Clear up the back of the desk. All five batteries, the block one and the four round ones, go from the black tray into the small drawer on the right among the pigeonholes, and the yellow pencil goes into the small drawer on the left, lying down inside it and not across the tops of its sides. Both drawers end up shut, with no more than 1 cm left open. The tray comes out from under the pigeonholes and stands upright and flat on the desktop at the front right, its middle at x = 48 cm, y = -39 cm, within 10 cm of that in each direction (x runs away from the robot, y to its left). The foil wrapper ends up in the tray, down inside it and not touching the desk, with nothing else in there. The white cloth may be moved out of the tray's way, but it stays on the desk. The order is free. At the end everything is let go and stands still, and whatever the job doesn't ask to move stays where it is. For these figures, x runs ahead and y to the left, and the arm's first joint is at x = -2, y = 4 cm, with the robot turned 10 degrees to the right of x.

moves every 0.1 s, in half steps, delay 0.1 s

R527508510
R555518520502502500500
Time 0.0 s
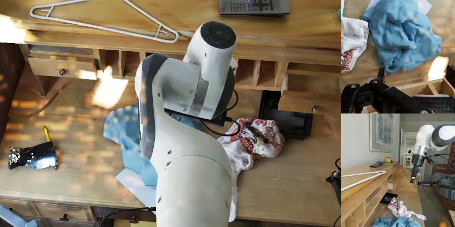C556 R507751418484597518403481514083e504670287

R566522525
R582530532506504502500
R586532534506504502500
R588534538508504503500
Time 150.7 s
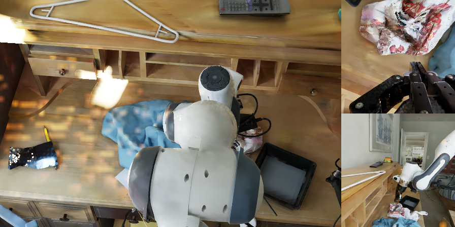C556 R537803444515595529406522475001e508679331

R419512482486478505500
R433508485488482503500
R431506485490482501500
R427504487492478499500
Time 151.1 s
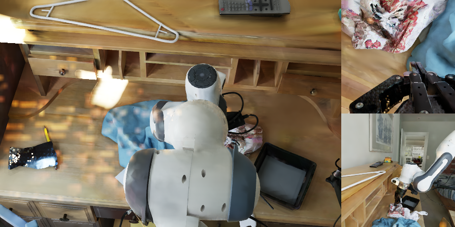C556 R525805443510596525409519464001e506679330

R415504486492476499500
R429502485494480500500
R427502485494480500500
R425500485496476498500
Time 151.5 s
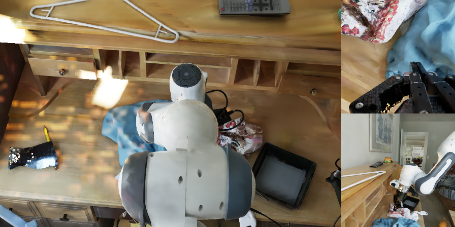C556 R511806443507597524414518452001e504679330

R417500484496474498500
R433500485496480498500
R429500485496478498500
R427502487494478496500
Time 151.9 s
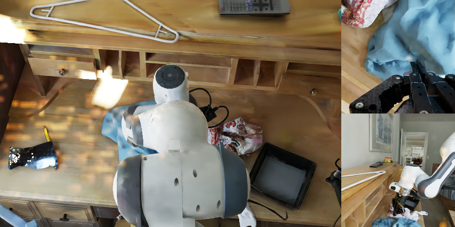C556 R500806442504597524420518442001e503678329

R419504488494474496500
R435504490494480496500
R432506493494480496540
R430510495492478495540
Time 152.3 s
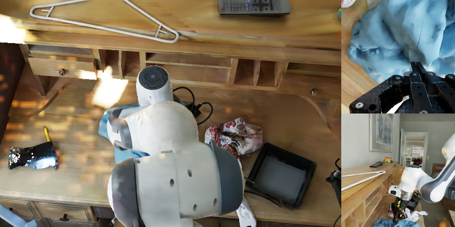C556 R488807440501597524428517433002e500678329

R420514499492476495540
R434514503492480495540
R427518505492480497540
R423522505492480497540
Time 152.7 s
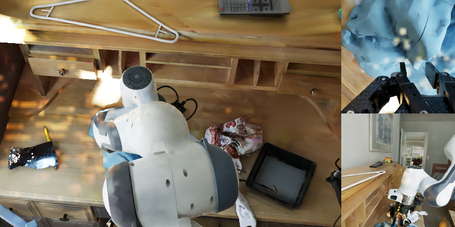C556 R476807438499598522437516424035e498679329

R413526506492478499540
R429524507494482500535
R427522507494482500526
R423522505494480500517
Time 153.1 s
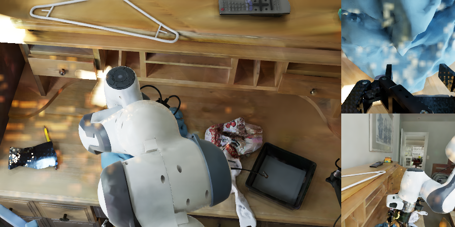C556 R465808437496598520446515417070e496680331

R414522502492478501509
R428520503492482501500
R424520503492480501500
R422520505494480502500
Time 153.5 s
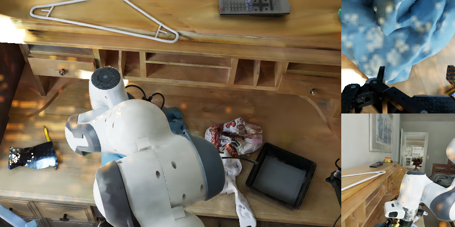C556 R453810436493598517455512411083e494681333

R410522502494476502500
R426520503494482502500
R422522503492482501500
R420522503492480501500
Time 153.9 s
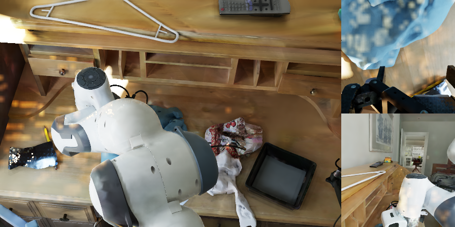C556 R440811434489598515467510406083e491683336

R410522502492476503500
R425522505492482501500
R422524505492482501500
R418526504492480501500
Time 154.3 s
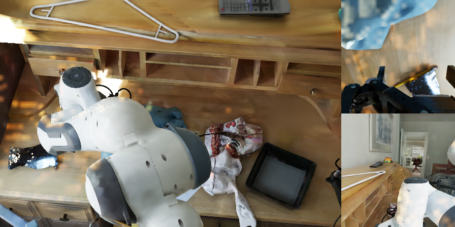C556 R429811432486598511477508403083e489685339

R408526502492476501500
R423526505494482502500
R420528505494482502500
R418530504492480501500
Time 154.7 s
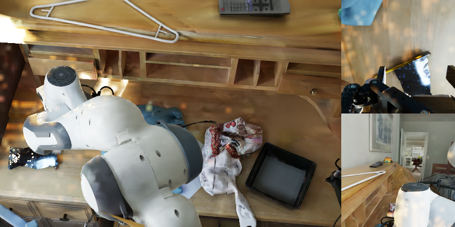C556 R417813431483598508488506401083e486689342

R408530502492476501500
R423528505492482501500
R421532507494482502500
R419536507494480502500
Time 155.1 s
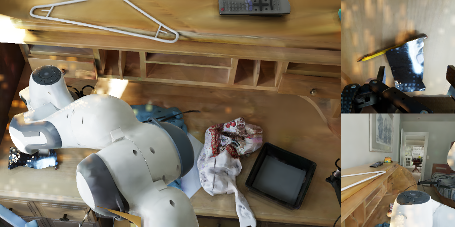C556 R405814429481598503499503400083e483693346

R418538504494480500500
R425538505494482500500
R437542508494486498500
R453544511496490498500
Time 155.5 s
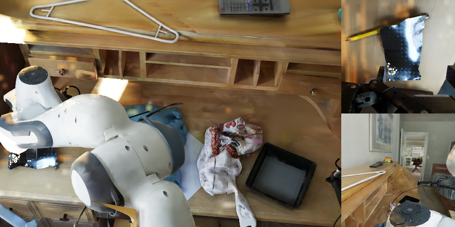C556 R394817427478598499509501400083e479698350

R465546514496492496500
R473544514498494496500
R479540515498496496500
R481536513500496494500
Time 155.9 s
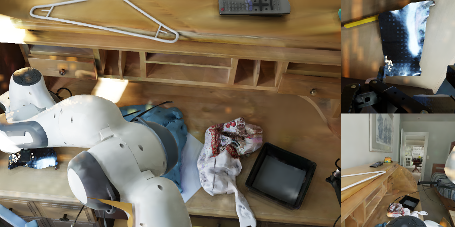C556 R389820427477597496514499401083e477702352

R483534511500496494500
R485532511500496494500
R485532509498496494500
R489530511498498494500
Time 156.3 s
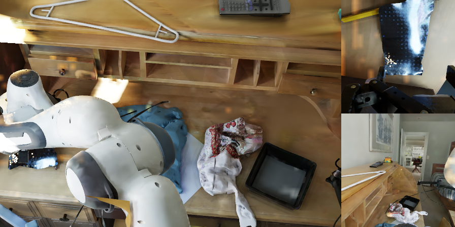C556 R386823427477597496516499401083e475705354

R493526512500498494500
R497524512500500494500
R499520510500500494500
R501520510500500494500
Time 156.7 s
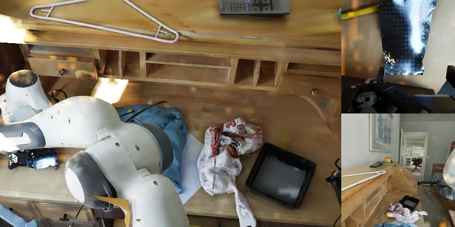C556 R385824427476597495516499401083e475706354

R501520510500500494500
R499518510
R499514508
R500508506
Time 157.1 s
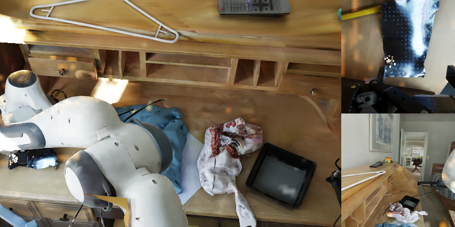C556 R385826427478597495518499402083e474708355

R502502504
hold
R502496500
R504496498
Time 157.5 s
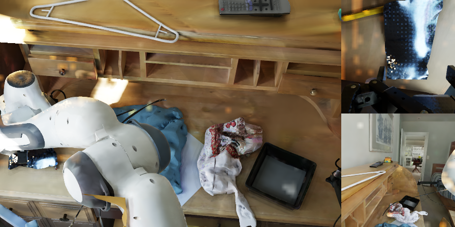C556 R385827428479598495517499401083e473709356

R504498498
R504498496
R504498496
R502498496
R502498496
R502498496
R502498496
R502498496
R502498496
R502498496
R502498496
R502496498
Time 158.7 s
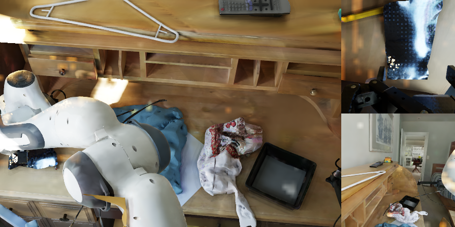C556 R385827428479598495516498401083e473709356

hold
hold
hold
hold
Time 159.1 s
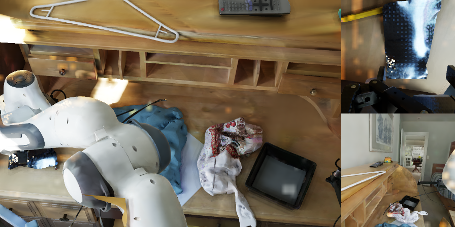C556 R385826428479598495517499401083e473708355

hold
hold
R530494496502498496460
R559486492503494492460
R565484492503494492460
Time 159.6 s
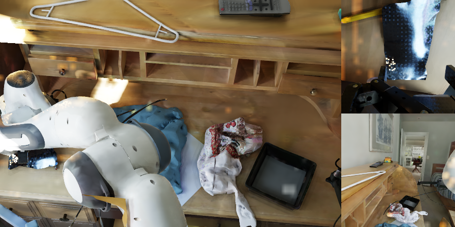C556 R386826428480598495517499401076e474707355

R579484489503492490468
R589486484503488488478
R587490482503486488487
R592496480503484488500
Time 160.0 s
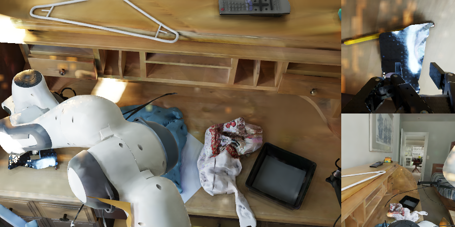C556 R397824427485599496518499402041e477702353

R594500478503484488500
R590504480503484488500
R592506480503484488500
R592508480505484488500
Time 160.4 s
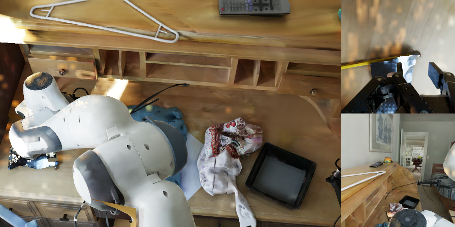C556 R411825425493600497522498403039e481697350

R585508482505484490500
R575510485505486492500
R563510490504488496500
R551510493504488498500
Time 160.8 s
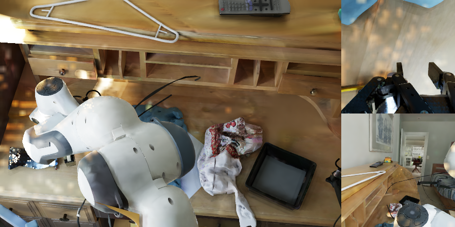C556 R424827422500600497526497403039e484693347

R536508496504490500500
R528508498504490502500
R520508501504492504500
R516508503504492504500
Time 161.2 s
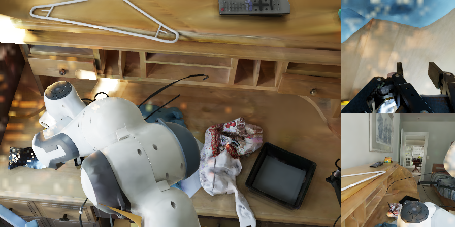C556 R431828421502600497527497404039e486692346

R514508503504492504500
R512508505504492504500
R512508505504492504500
R512508505502492504500
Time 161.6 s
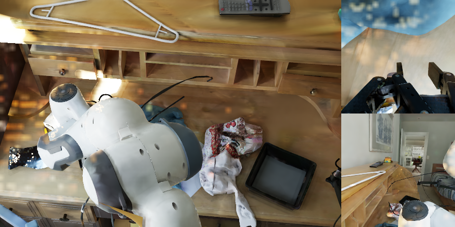C556 R434830420502600498527497404039e487691346

R506506506502492504500
R502502506504492504500
R495500508504492504500
R493500508504492504500
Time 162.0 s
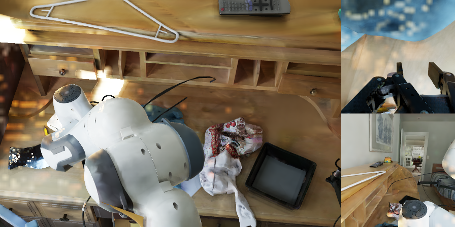C556 R436831420502600497528497404039e487691346

R493500508504492504500
R493500508504492504500
R494500506502494504500
R496500504
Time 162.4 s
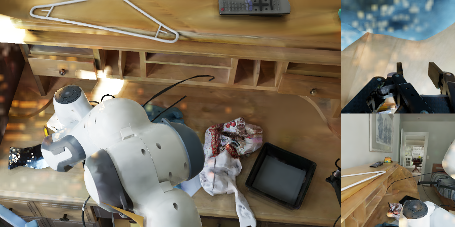C556 R435831421501600499530498405039e487691346

hold
hold
R496500498
R496502498
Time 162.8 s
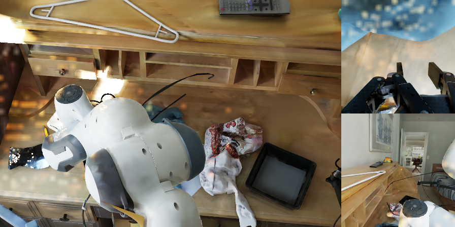C556 R435830421501600499531499405039e488691346

hold
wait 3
R508520503
R518540505
R531552510
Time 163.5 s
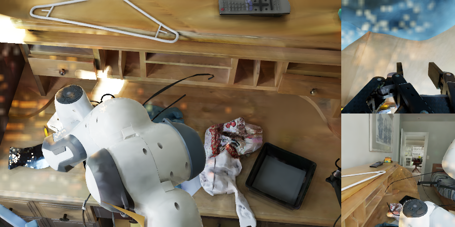C556 R436831421500600499531499405039e488691346

R541558517
R551544518500496498500
R557530518500492498500
R559516514502488498500
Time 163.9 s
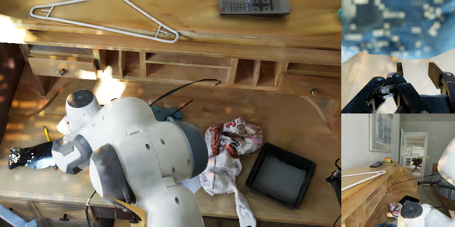C556 R441837422500600498531498405039e489694349

R561508510502486498500
R560504506502486498500
R554500504502486498500
R546496501502488498500
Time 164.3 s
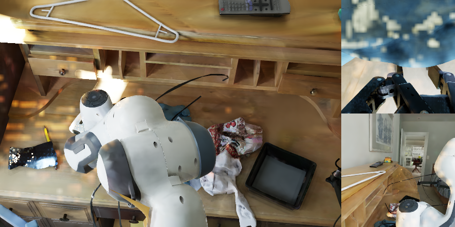C556 R450839423499600498536498407039e493694350

R532494498502492498500
R526492496502492496500
R522492498502492496500
R524492498502492496500
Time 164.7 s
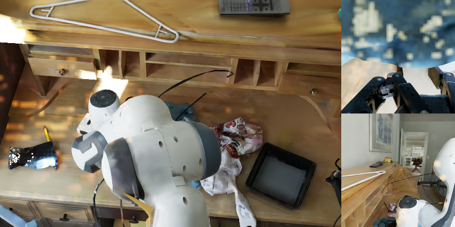C556 R454839423499600498539499408039e495693350

R526492500502492498500
R528494500502494498500
R528494500502494498500
R520494499
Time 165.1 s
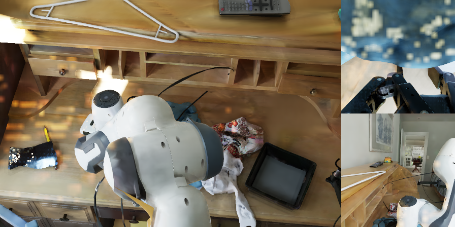C556 R457839423500600498542499409039e496693350

R514492499
R508492499
R506492498
R506492498
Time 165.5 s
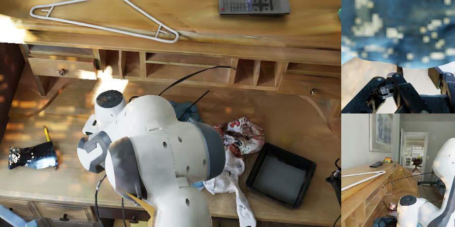C556 R458839423499600498542499409039e496693349

R506494498
R506494498
R506496500
R504498500
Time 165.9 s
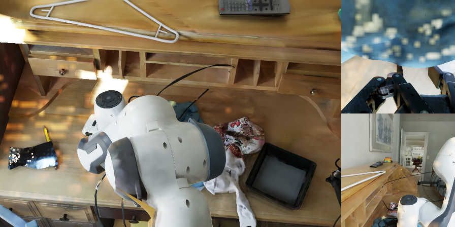C556 R459839423500600499544499410039e497692349

hold
hold
hold
hold
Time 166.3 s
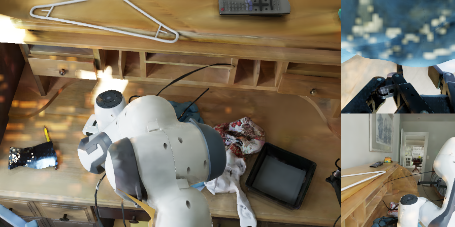C556 R459838423500600499544499410039e497692349

hold
R474490492
R451478483
R415454484498506504540
R389432486496514506540
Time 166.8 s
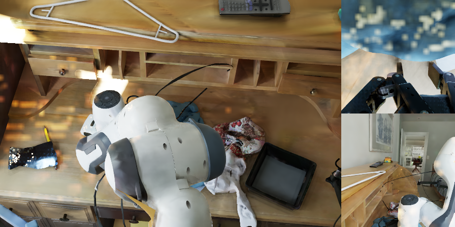C556 R456837423500600500544500410040e496691348

R384428492493518508540
R390432503493520510533
R399442507491520509524
R431464507492516505515
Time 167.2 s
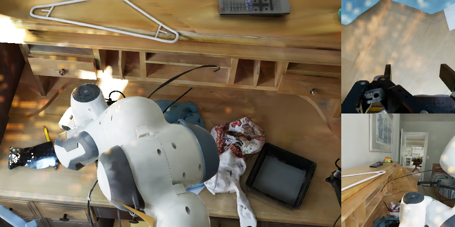C556 R440827422495600500539502408073e493689345

R427480509491516507506
R417490508491518509500
R399494509489520511500
R413502508489516509500
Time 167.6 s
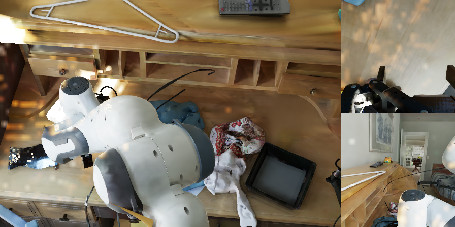C556 R430822423491600500531503405083e491689344

R407506512489518509500
R401508513489520511500
R391506515489522513500
R409508512489516511500
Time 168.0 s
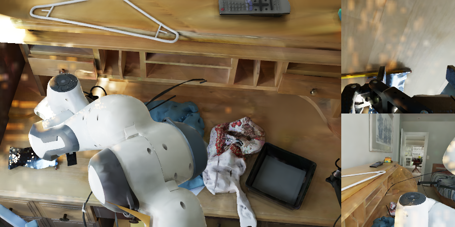C556 R418821425486599500524503403083e488692346

R405510514489516509500
R401512515489516509500
R391514515487518511500
R389520514489514509500
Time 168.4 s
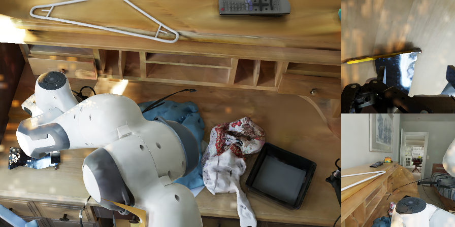C556 R409820426482598500519503402083e485695349

R397526513490510505500
R409530512490506503500
R433528511492504501500
R445526514492504499500
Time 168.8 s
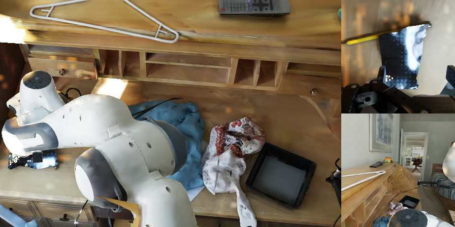C556 R396822427479598498516502401083e481700352

R455526513494504500500
R459524513494504498500
R461524511494504498500
R463522510496504498500
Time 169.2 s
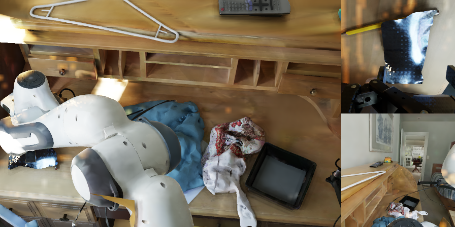C556 R391823428478597497515501401083e478703354

R465522510
R467522508
R469522508496502496500
R473520508496502496500
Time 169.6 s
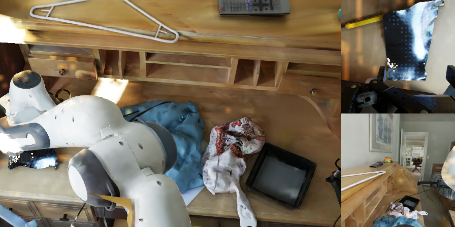C556 R388824428477597497515501401083e476705355

R480518507496502496500
R483516507496502496500
R488516505496502496500
R490516503496502496500
